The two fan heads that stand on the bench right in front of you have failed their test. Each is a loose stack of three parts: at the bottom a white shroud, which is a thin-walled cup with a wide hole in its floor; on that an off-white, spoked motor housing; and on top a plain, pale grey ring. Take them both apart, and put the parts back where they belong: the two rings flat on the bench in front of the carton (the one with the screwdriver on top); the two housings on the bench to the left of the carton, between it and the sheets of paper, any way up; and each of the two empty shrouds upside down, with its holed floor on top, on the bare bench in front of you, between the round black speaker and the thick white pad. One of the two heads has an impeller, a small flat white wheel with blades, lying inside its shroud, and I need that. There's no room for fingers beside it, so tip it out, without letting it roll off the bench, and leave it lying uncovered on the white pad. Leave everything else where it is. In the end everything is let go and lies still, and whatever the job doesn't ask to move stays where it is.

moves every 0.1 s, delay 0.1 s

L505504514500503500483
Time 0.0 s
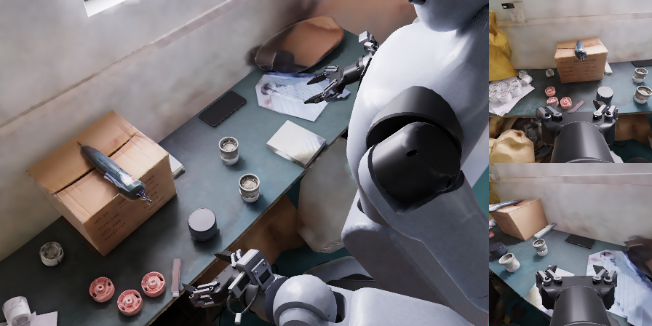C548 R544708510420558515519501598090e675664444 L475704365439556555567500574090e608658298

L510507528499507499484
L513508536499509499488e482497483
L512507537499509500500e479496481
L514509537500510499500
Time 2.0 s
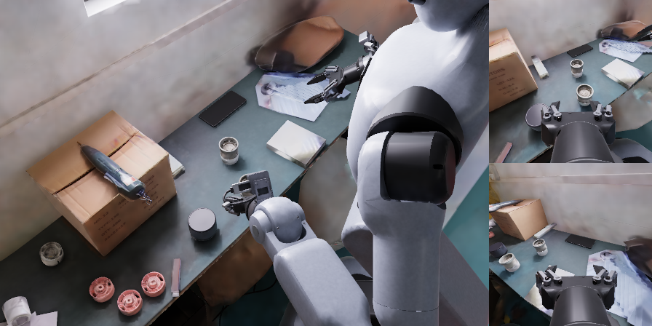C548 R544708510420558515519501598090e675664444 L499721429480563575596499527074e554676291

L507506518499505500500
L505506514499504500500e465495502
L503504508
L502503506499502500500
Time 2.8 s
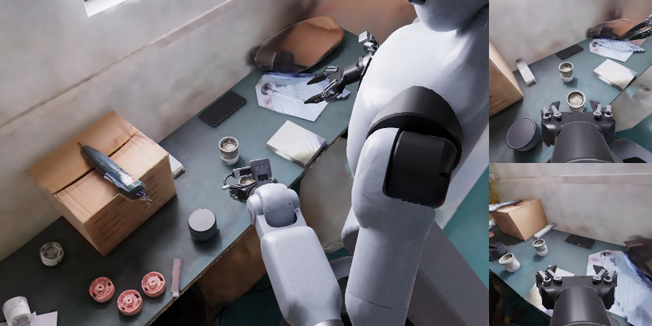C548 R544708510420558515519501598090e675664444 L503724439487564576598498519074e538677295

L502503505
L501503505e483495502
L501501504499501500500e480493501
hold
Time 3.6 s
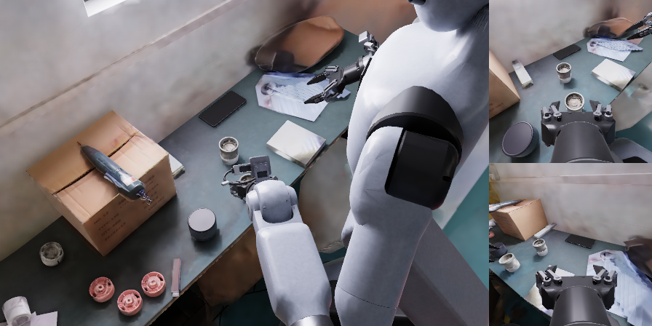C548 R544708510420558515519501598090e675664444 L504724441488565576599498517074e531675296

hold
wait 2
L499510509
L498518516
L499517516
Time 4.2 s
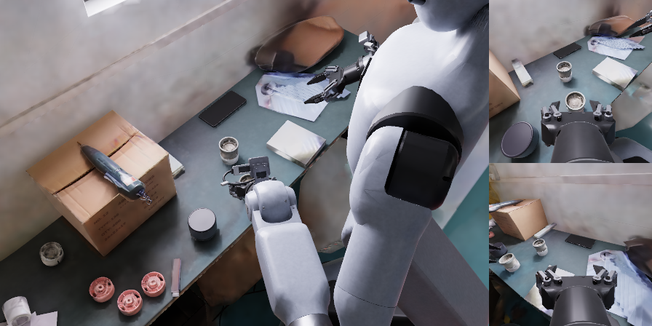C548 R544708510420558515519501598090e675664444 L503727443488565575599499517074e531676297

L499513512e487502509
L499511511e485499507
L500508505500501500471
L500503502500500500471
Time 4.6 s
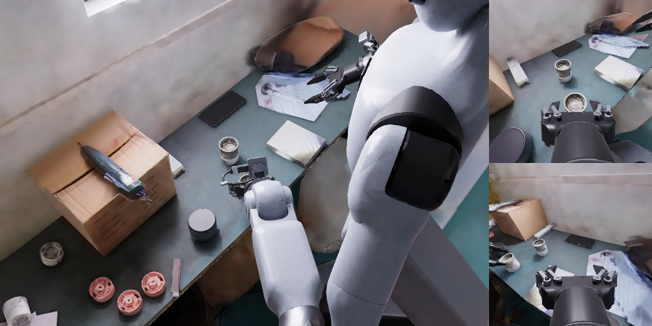C548 R544708510420558515519501598090e675664444 L503732447488565575599498517070e527679302

L501500501501500500479
L501500501501500500490e494496499
L501488499500500500490e490492497
L500475498500500500490
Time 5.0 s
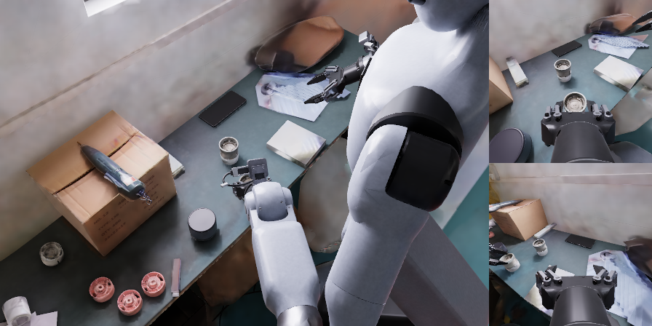C548 R544708510420558515519501598090e675664444 L503733448488564576599498517056e526678302

L500477501
L500489502
L500498501
hold
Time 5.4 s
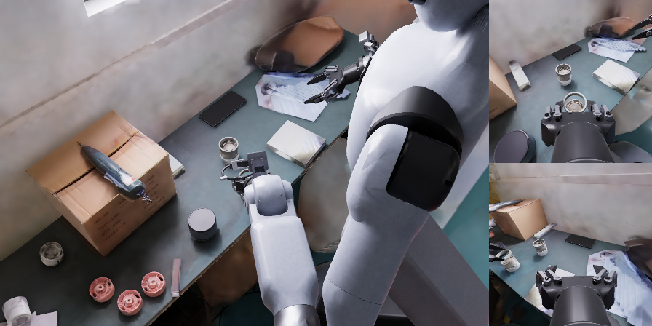C548 R544708510420558515519501598090e675664444 L503727447488564576599498517056e524676301

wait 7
L487501492500498500490
L474502484499496500490
L466504479499495500490
L466504480500495500490e489479487
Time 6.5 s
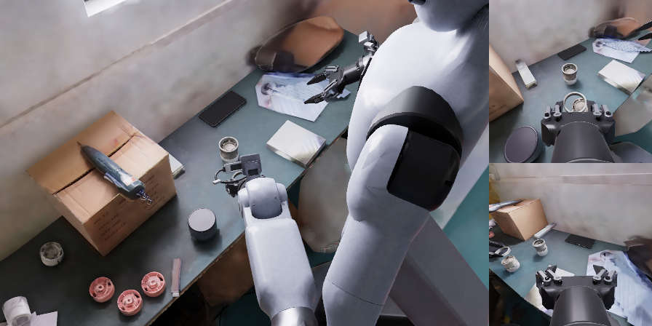C548 R544708510420558515519501598090e675664444 L497726444486564575598498520056e523673298

L466505479499494500490e487477487
L465505478498495500490
L467503480499495500490
L464502479500494500490
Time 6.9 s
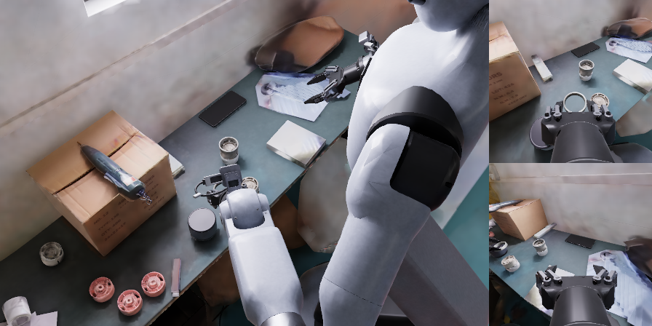C548 R544708510420558515519501598090e675664444 L484727436482565574596497526056e520666294

L466502480500494500490
L465504478499494500490
L466503479499495499490e493484494
L466503479499495499490e492484494
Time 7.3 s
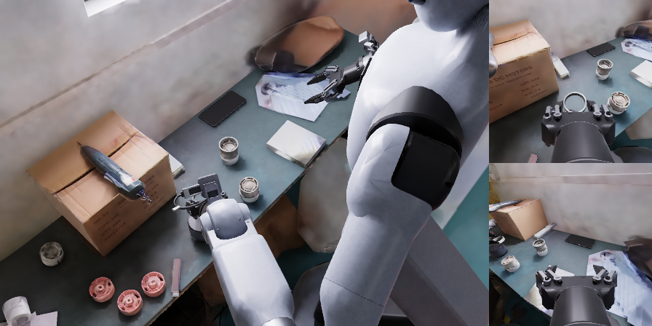C548 R544708510420558515519501598090e675664444 L471728429477565573594496534056e519661291

L465505479499495500490
L467508479500494500490
L466508478500494500490
L468512478499495500490
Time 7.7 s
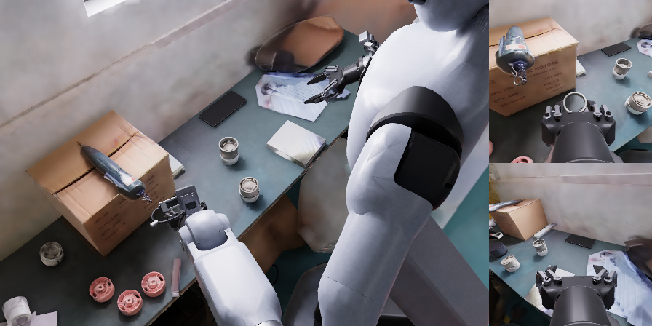C548 R544708510420558515519501598090e675664444 L459729421472565571592496540056e517657289

L468515478499495500490
L468515479499494500490
L469517480499494500490
L471519482500495499490
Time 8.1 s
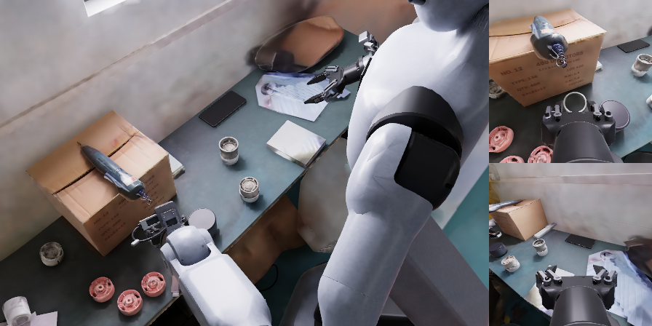C548 R544708510420558515519501598090e675664444 L447734413467565568588496546056e517657289

L472521481500496499490
L472522480500496500490
L476521483500496500490
L481519486499497499490
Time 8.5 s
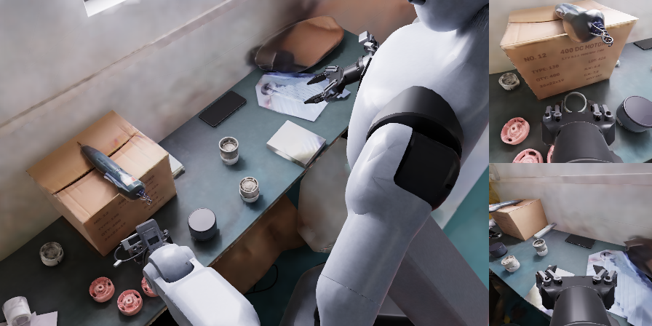C548 R544708510420558515519501598090e675664444 L436741406464565567586496551056e517659291

L485515489500497499490
L489510492
L492509494
L493508495
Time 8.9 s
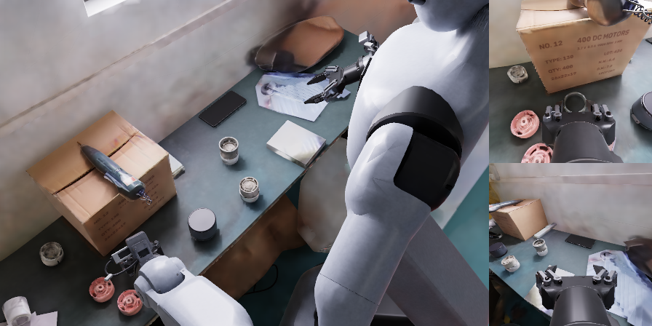C548 R544708510420558515519501598090e675664444 L431746402462565566584495554056e516661292

L493507495499499500490
L494507496
L497504498
L499505499
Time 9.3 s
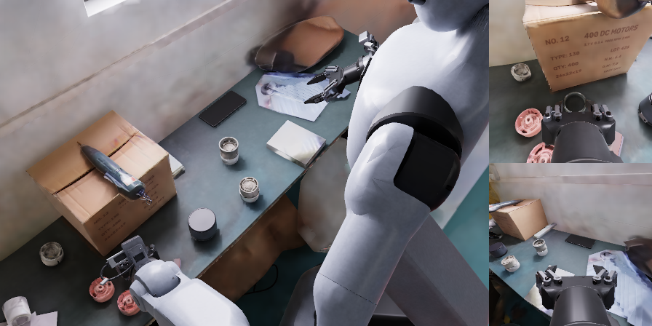C548 R544708510420558515519501598090e675664444 L428748401461566565584496554056e516662293

L500506501
L500508501
L501508501
L500505500500499500514
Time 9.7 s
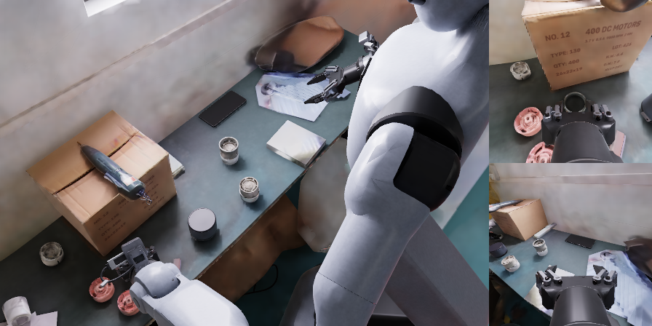C548 R544708510420558515519501598090e675664444 L428750401461566565584496554056e515663294

L501502500500499500514
L501501500501500499512
hold
hold
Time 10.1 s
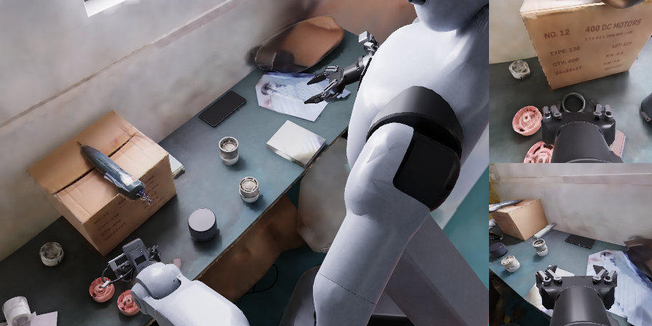C548 R544708510420558515519501598090e675664444 L428751401462566565584495555069e516663294

hold
hold
hold
hold
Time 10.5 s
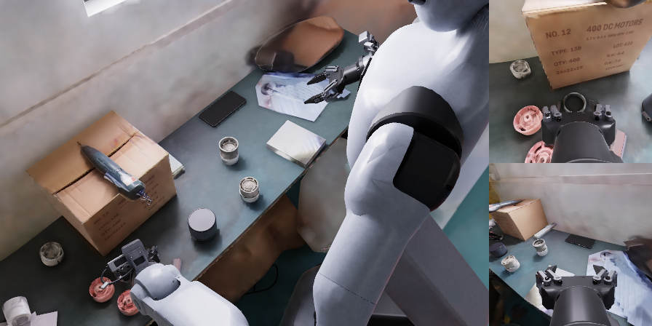C548 R544708510420558515519501598090e675664444 L428751401461566565584495555069e516662294

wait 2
L505491492
L510482484
L521472502499502501500
L532467527499504501500
L536469538501505500500
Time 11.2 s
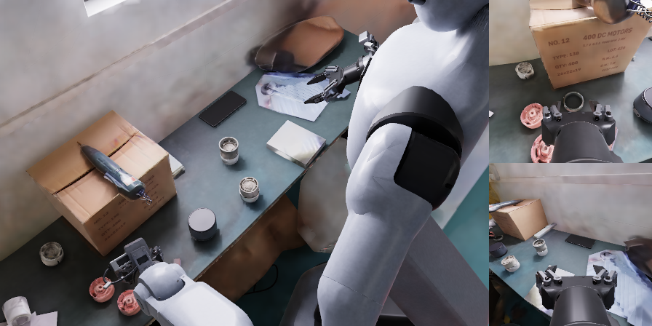C548 R544708510420558515519501598090e675664444 L433744399461566564584496555069e517657289

L529476529501504500500
L525482524500504501500
L526484525500504501500
L528486526500504500500
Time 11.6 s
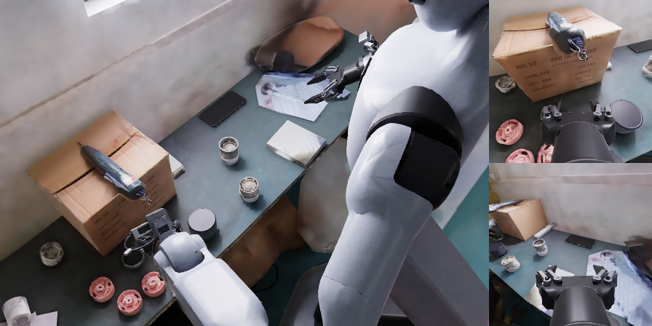C548 R544708510420558515519501598090e675664444 L443735410464566566586496551069e517657289

L529487527501504500500
L527488529501504500500
L527491529500504500500
L527491530501504500500
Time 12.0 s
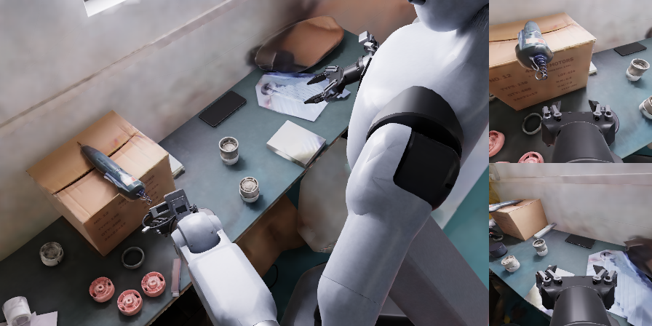C548 R544708510420558515519501598090e675664444 L452731419467566568588496547069e517659290

L526492531501504500500
L525494531500505501500
L525494532500505501500e489509515
L524495532501504500500e487508516
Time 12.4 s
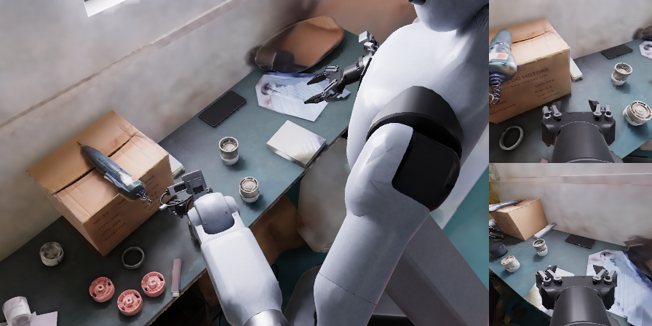C548 R544708510420558515519501598090e675664444 L463728432471565570591497541069e516666296

L524495533501505500500
L523496532500505500500
L521495532500504500500
L521494533500504500500e483507523
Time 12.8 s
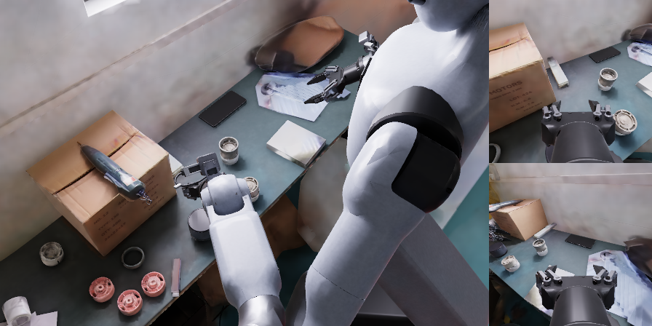C548 R544708510420558515519501598090e675664444 L471727445475565571593497536069e512670304

L521494533501505501500e480503523
L520494533500505501500
L520495532500505500500
L518494531500504500500e483503525
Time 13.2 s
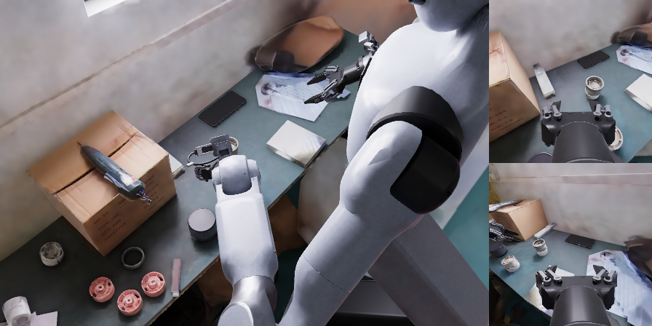C548 R544708510420558515519501598090e675664444 L478725456478565573595497532069e507673312

L510497518e482493515
L510497515500503501500
L510498514500503501500
L511498516
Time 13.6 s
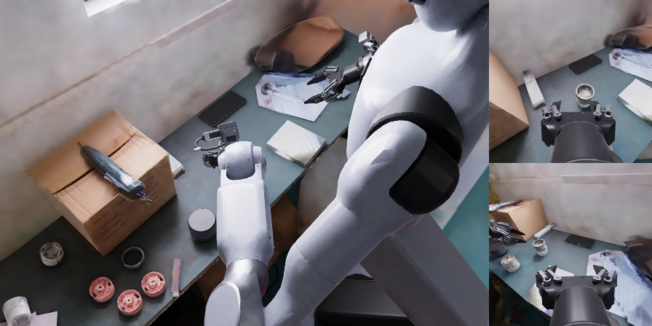C548 R544708510420558515519501598090e675664444 L484723466481565574596497527069e501673320

L508499513500502500500e484491512
L507499510e480485510
L501500504
L503501503499501501500
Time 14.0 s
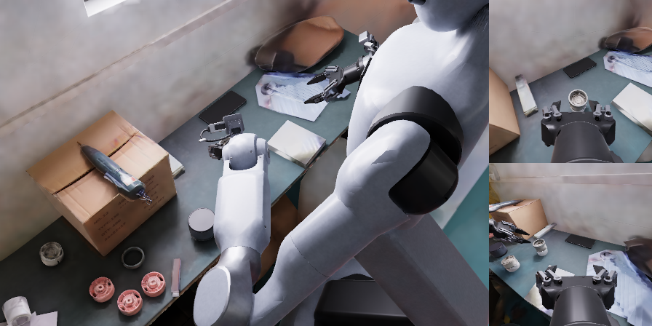C548 R544708510420558515519501598090e675664444 L487721471483564575597497525069e496671325

L503501504e487489506
L504500505e484485507
L502501504499502501500
L502502504
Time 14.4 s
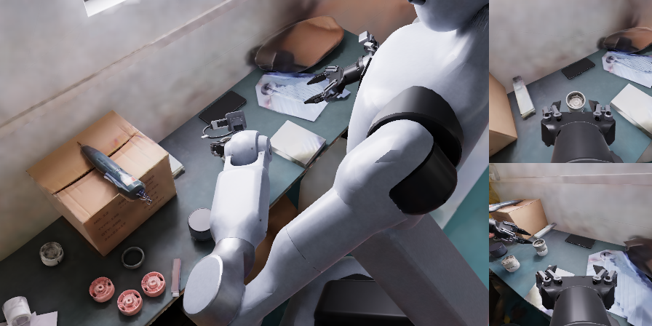C548 R544708510420558515519501598090e675664444 L489721473483564575597497524069e492668327

L503501504
L503501502e490489504
Le490488502
L498501498
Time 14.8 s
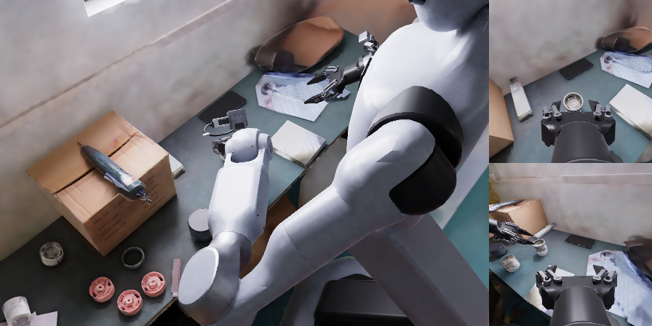C548 R544708510420558515519501598090e675664444 L490721475484564575597497523069e490666329

L498501497
L499501498
hold
hold
